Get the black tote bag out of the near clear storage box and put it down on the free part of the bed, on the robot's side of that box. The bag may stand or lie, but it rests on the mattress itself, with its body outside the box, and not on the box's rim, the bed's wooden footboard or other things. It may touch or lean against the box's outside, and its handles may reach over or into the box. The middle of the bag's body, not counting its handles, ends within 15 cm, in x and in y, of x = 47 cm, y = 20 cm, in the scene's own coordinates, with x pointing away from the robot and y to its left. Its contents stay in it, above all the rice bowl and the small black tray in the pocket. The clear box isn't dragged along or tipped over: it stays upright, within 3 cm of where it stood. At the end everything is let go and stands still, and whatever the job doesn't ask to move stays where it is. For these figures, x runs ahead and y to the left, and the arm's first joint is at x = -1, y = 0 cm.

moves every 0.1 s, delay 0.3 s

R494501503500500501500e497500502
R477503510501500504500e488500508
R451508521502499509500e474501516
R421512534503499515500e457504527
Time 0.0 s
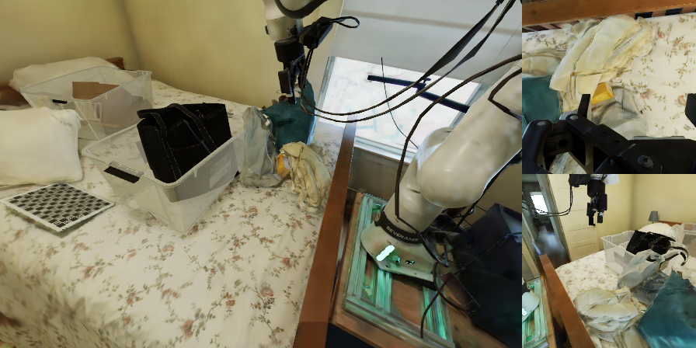C539 R537564419534594509458524413088e614490348

R393518545503500519500e440509538
R372523554503501523500e426516547
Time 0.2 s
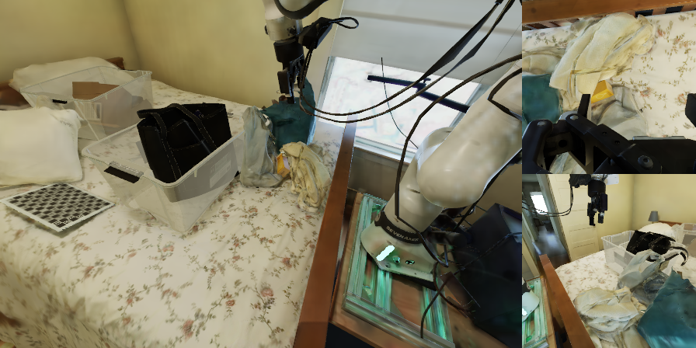C539 R535565420532594511458524413088e613490349

R401519543501502517500e439515539
R394523548501502519500e434522543
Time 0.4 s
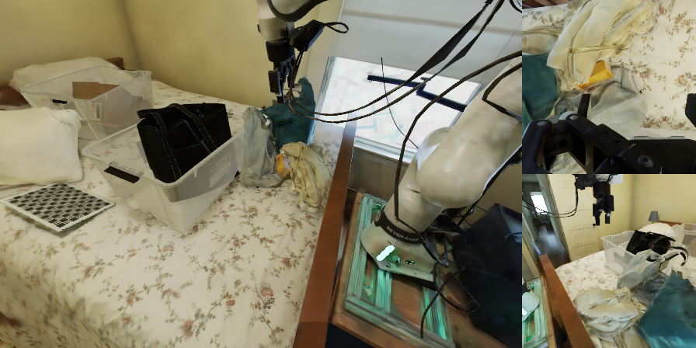C539 R521567426522597514458523412088e607491353

R384525555502503522500e432531546
R408516545502503519500e447526536
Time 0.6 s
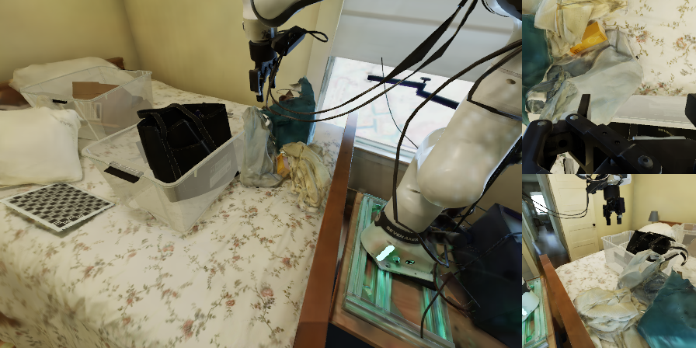C539 R508570431514598516456520412088e601492357

R401522550502504520500e442535540
R397526553502505523500e441543542
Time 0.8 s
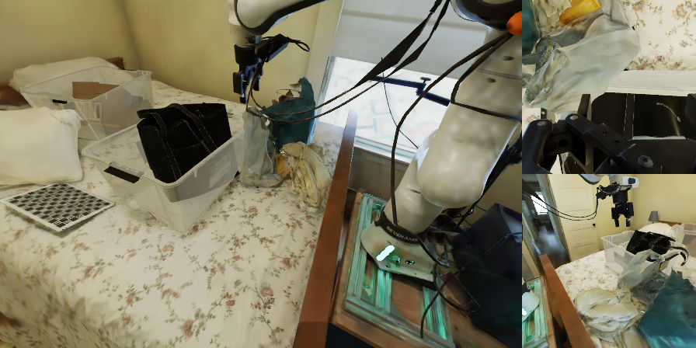C539 R490575438502598518454517413088e590495363

R389529558503505526500e439552544
R395533558503505525500e440558544
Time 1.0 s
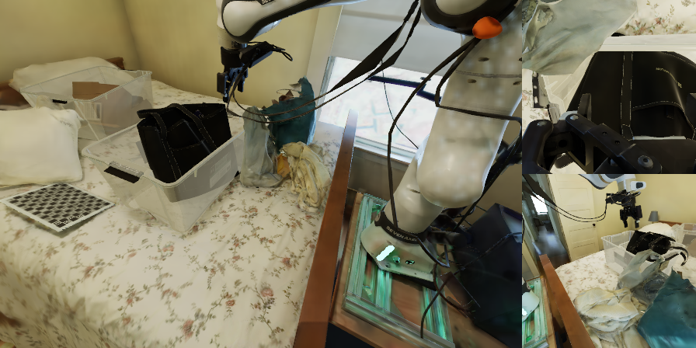C539 R480577443496598519453515413088e585498367

R408532553503505523500e447558540
R426525544502505519500e458552532
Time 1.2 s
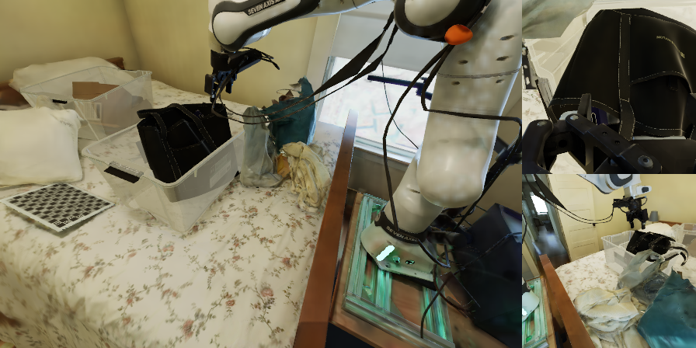C539 R463582452482596521449510414088e576504373

R447514533501504515500e471540523
R466502521500503510500e483526515
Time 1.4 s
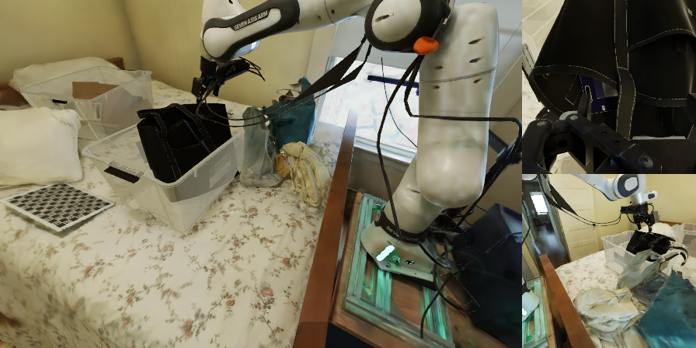C539 R453587457474594523447507415088e570510377

R479494513500502507500
R487491508500502505500
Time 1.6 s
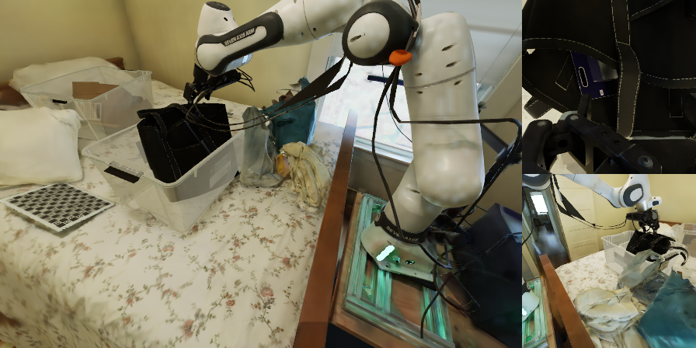C539 R442593464466591526445503417088e563517382

R490491505499501504500
R491494504499501503500
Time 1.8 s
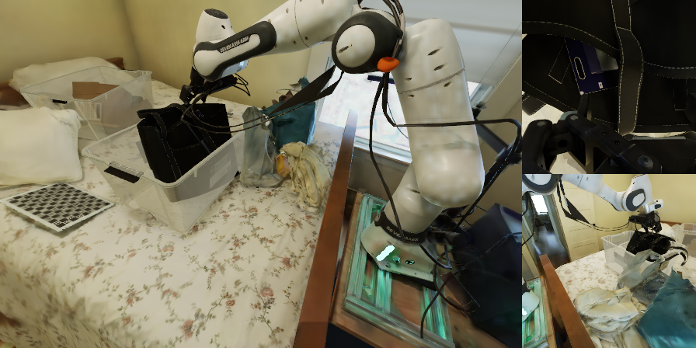C539 R440594466464590526444502417088e562520383

R492495503499501503500
R494497503
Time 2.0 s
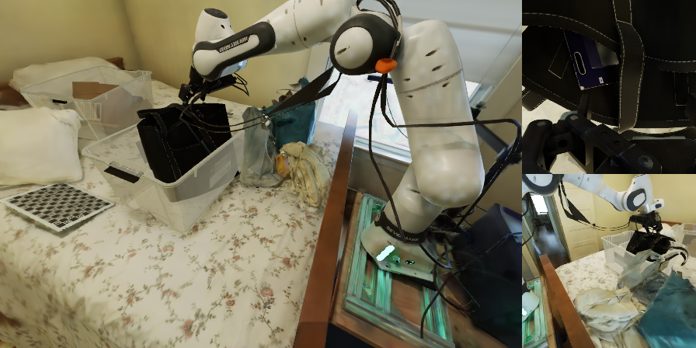C539 R439593467464589527444502417088e561520384

R496499502
R497500502
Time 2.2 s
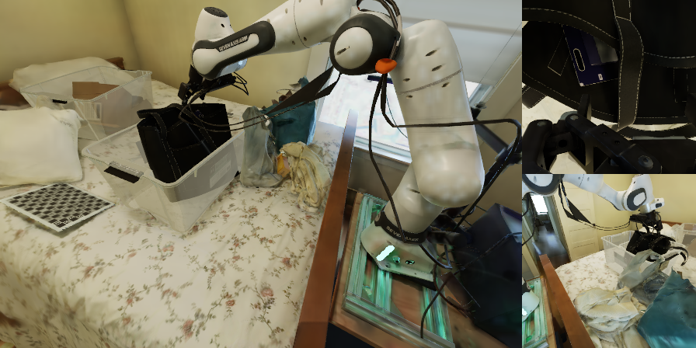C539 R438592467463589527444501417088e561521384

hold
hold
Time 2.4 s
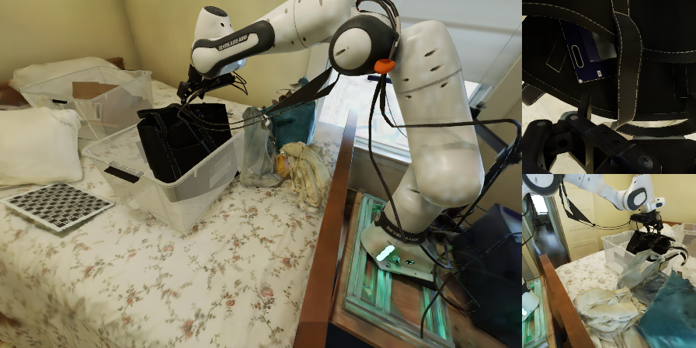C539 R437592467462589526444500417088e561521384

hold
hold
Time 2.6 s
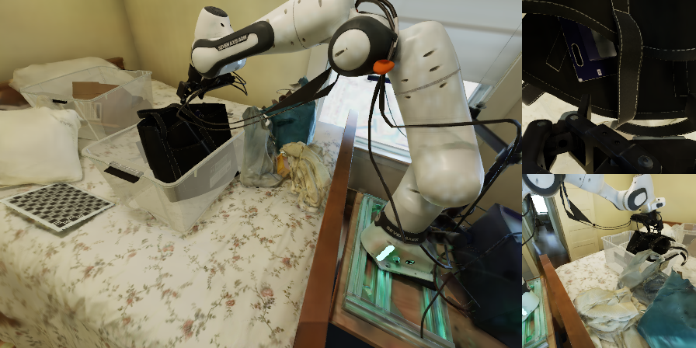C539 R437592468462588526443500418088e561522385

hold
hold
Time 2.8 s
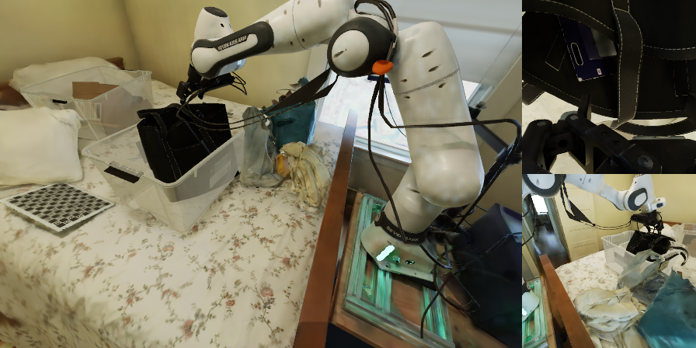C539 R437592468461588526443500418088e560522385

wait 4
R497508501500499500465
R492515503500498500465
R486525505500497500467
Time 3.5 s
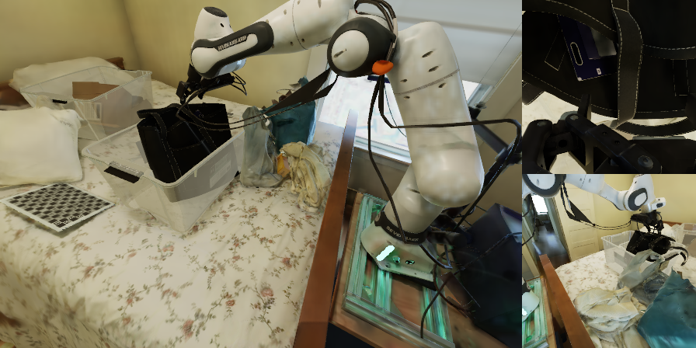C539 R437592468461588526443500418088e560522385

R482530508501497500476
R481530510501496500486
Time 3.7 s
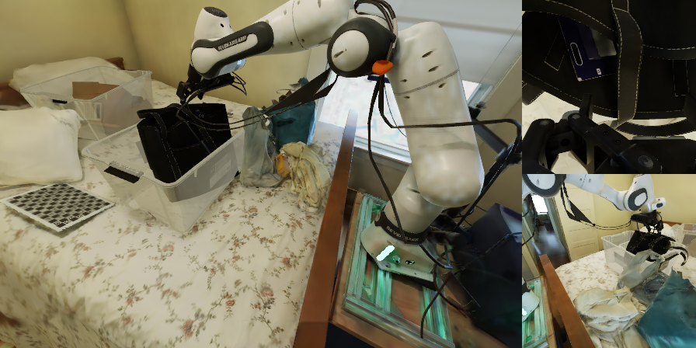C539 R436593467462589526443500418076e560523385

R483523510501496501495
R485518509501497501500
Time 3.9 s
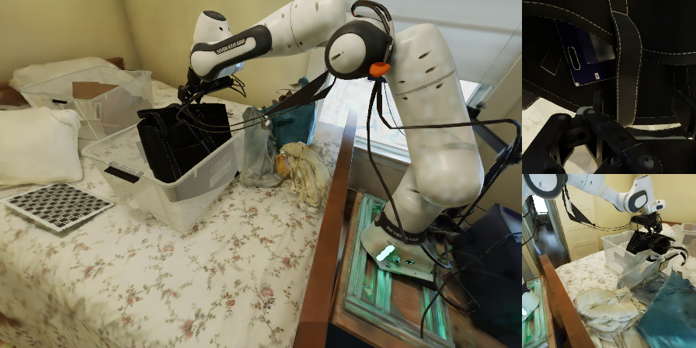C539 R435596468462589525444499417062e559524386

R487513509501497501500
R489511508501497500500
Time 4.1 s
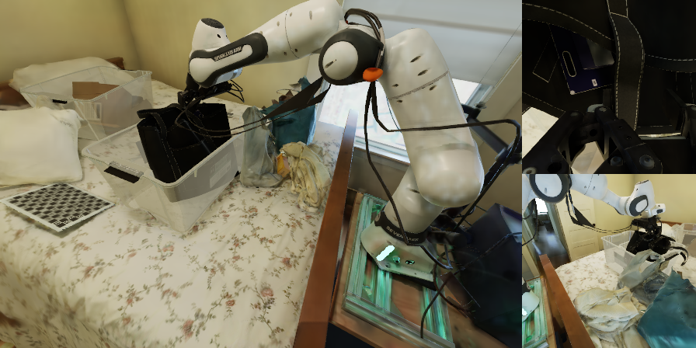C539 R433601469462589525444499417053e557528387

R491510507501497500500
R492510505501497500500
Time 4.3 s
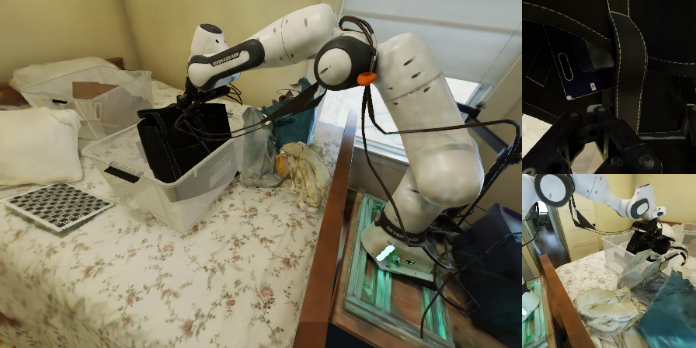C539 R432604469462589525444499417053e555531388

R493509505501497500500
R493509504501497500500
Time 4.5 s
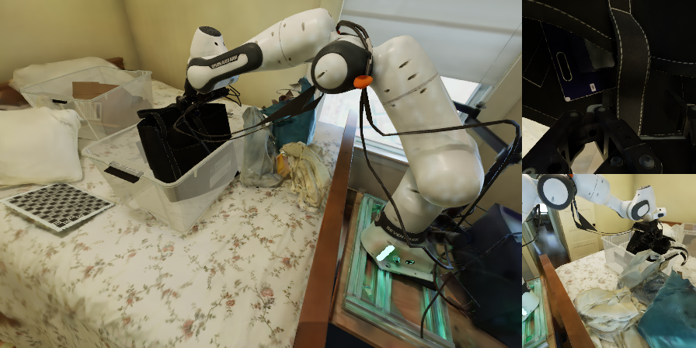C539 R430605470461589525444499417053e554533389

R493508504501497500500
R494506504501497500500
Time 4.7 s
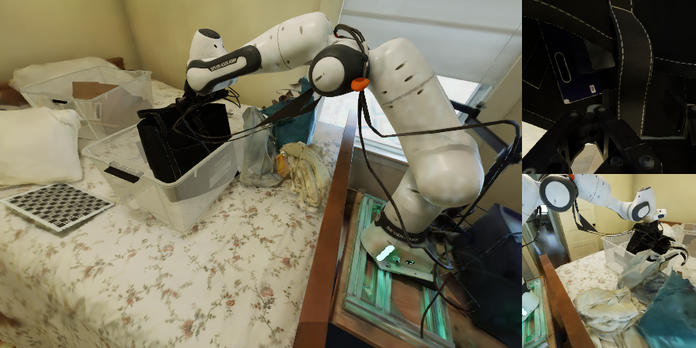C539 R430607471461589525444499417053e554534389

R495504503501497500500
R497502502501497500500
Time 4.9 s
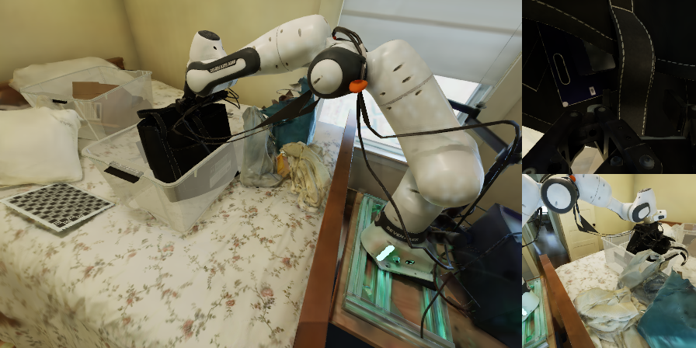C539 R429608471461589525444499417053e553536390

R497500502501497500500
R498500501501497500500
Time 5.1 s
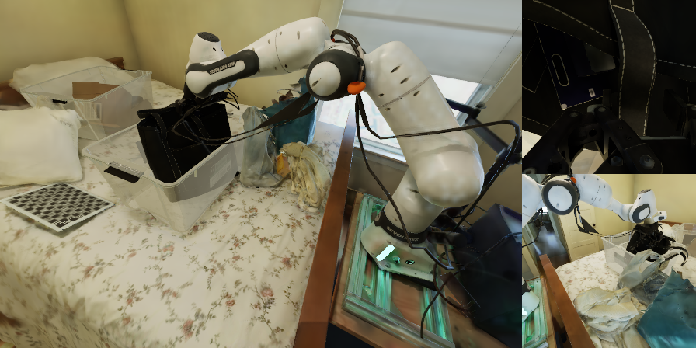C539 R429608471461589525444499417053e553536390

R498500501501497500500
R498501501
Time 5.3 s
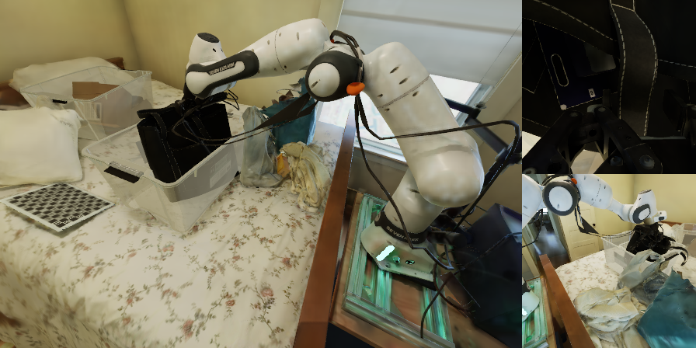C539 R429609471461589525444499417053e553537390

hold
hold
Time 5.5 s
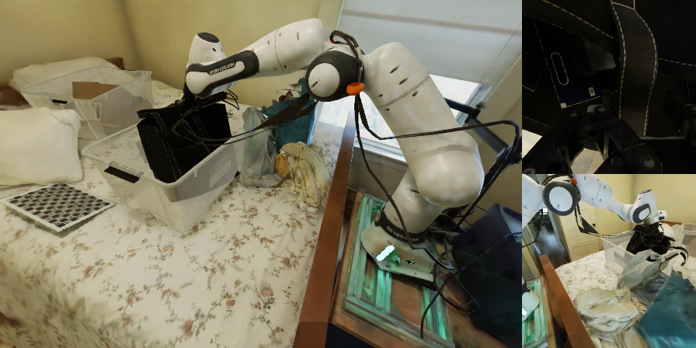C539 R428609472461588525445499417053e553537390

hold
hold
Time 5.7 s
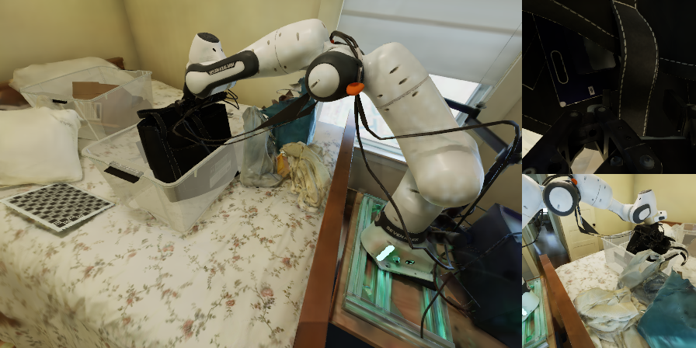C539 R428609472461588525446500416053e553537390

hold
hold
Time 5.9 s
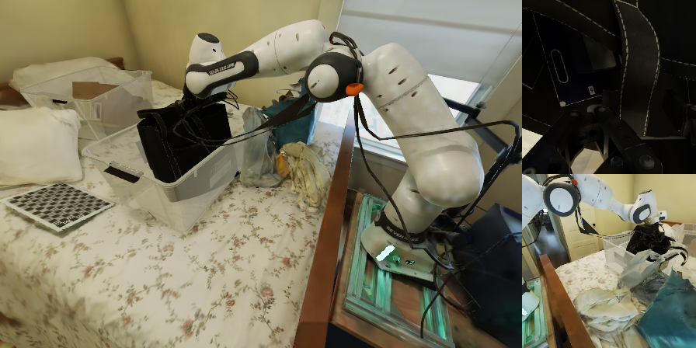C539 R428609472460588525446500416053e552538390

R501500500500500499460
R501500500500500499460
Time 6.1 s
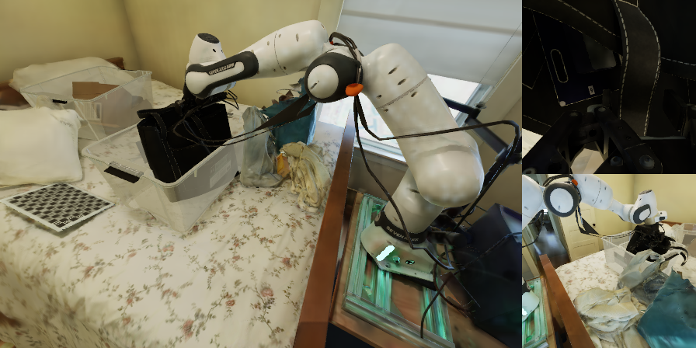C539 R428609472460588525446500416053e552538391

R501500500500500499460
R501500499500500499460
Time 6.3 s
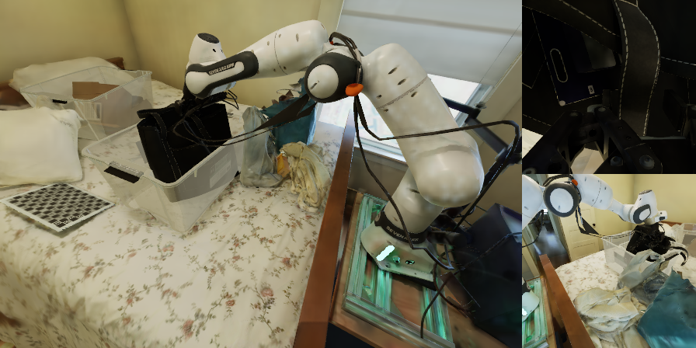C539 R428609472460588525446500416052e552538391

R501501498500500499468
R501501498500500499471
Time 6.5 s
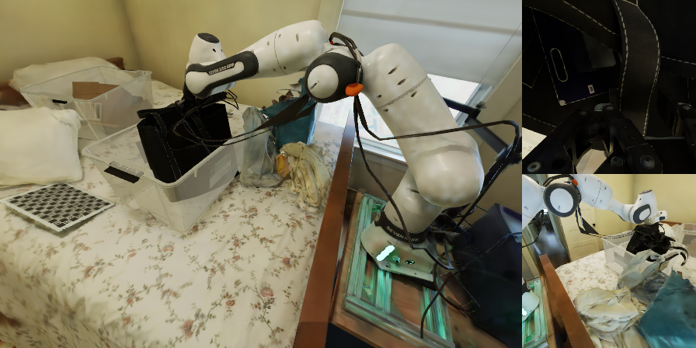C539 R428609472460588525446500416037e552538391

R501501498500500499471
R501501498500500499471
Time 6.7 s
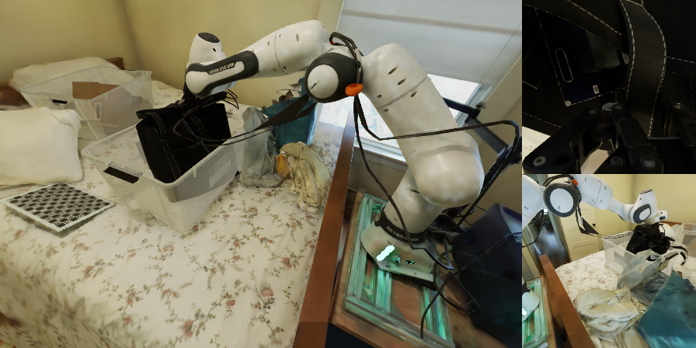C539 R428608472460588525446500416029e552538391

R501501498
R501501498
R501501498
R501501498
R507496493
R513491487
R524482478500499499490
R534473470
R541462465500498500490
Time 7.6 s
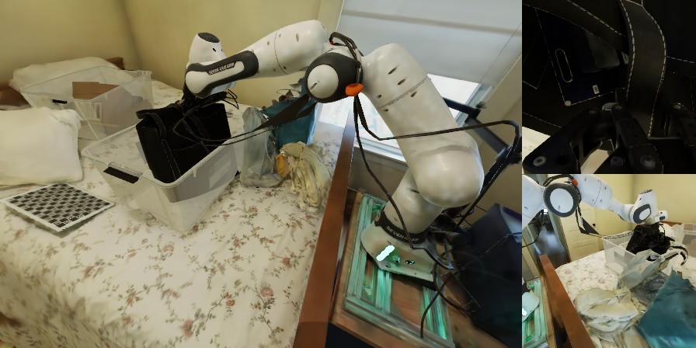C539 R428608472460588525446500416029e553537390

R546453463
R545442462501497502490
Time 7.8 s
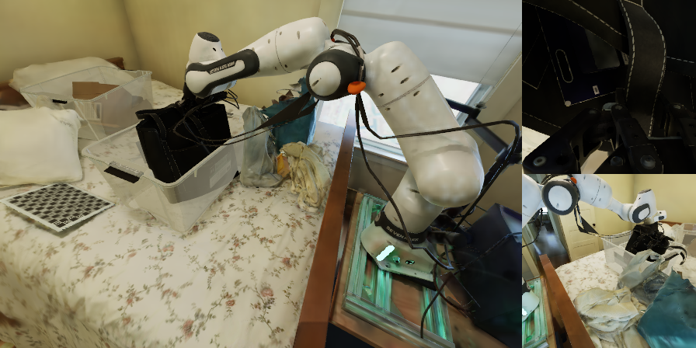C539 R429608470461589524447500415029e553535389

R542434462502496503490
R532443472502497504490
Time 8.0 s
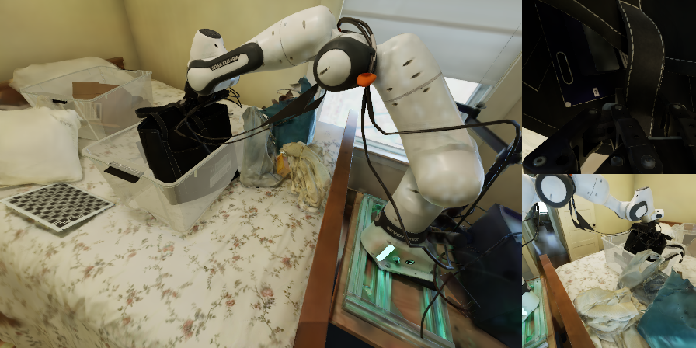C539 R433605465462590523448500415029e556528387

R523436475502496504490
R517430477501495504490
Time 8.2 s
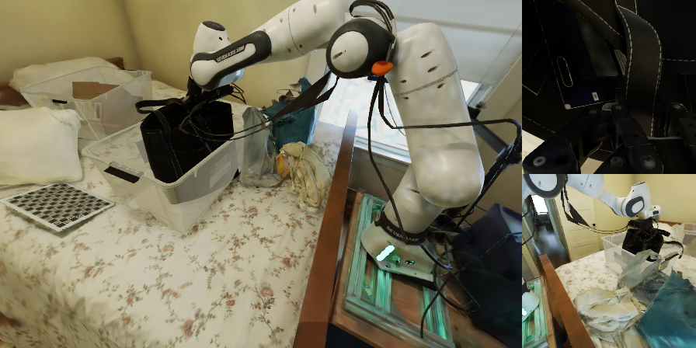C539 R438600460463590522449500414029e561521384

R511420477501493504490
R507411476500492504490
